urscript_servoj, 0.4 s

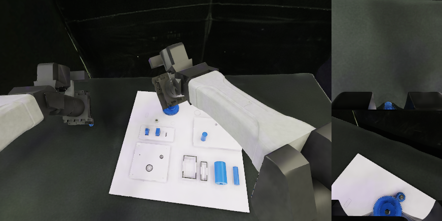R joints 20 135 117 -33 0 0, 542 -50 55, 59 22 -78, 35 -94 0, 50. L joints -1 124 98 -33 0 0, 499 237 36, 50 -2 -86, -3 -100 0, 11. Camera 182 -21 533, 57 -1 -82, -7 -100 -4
servoj([0.3514, 2.3567, 2.0446, -0.5786, -0.0046, -0.0048]) # right
rq_move(84) # right
servoj([-0.0238, 2.1678, 1.7067, -0.5842, 0.0066, 0.0038]) # left
rq_move(219) # left

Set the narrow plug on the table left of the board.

servoj([0.3498, 2.4033, 2.0877, -0.5941, -0.0031, -0.0042]) # right
rq_move(86) # right
servoj([-0.0244, 2.1829, 1.6706, -0.5533, 0.0015, -0.0018]) # left
rq_move(255) # left
